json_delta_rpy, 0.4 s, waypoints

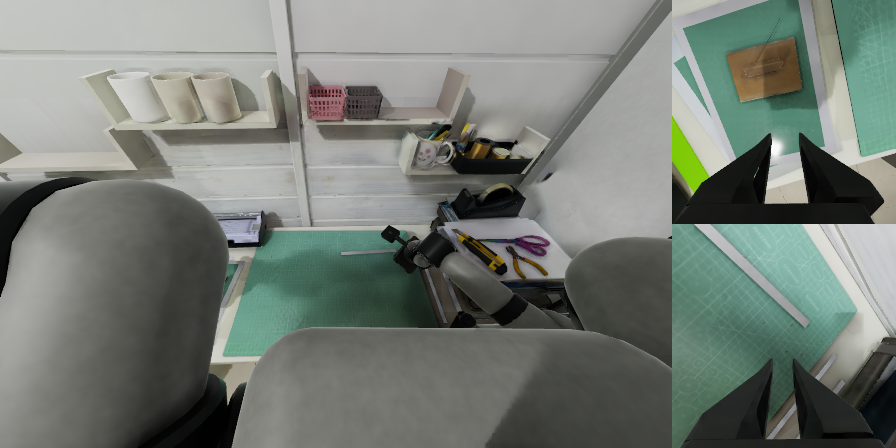R 476 -168 59, 43 7 -90, 68 -69 27, 23. L 308 472 66, 24 -7 -97, -28 -96 0, 34. Base. Camera 64 59 646, 70 -1 -72, 0 -100 1

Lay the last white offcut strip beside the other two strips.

{"right": {"position": {"x": 28.0, "y": 52.8, "z": -3.4}, "rotation": {"roll": 6.2, "pitch": 5.2, "yaw": 22.8}}, "left": {"position": {"x": 0.0, "y": 0.0, "z": -0.1}, "grip": 0.38}}
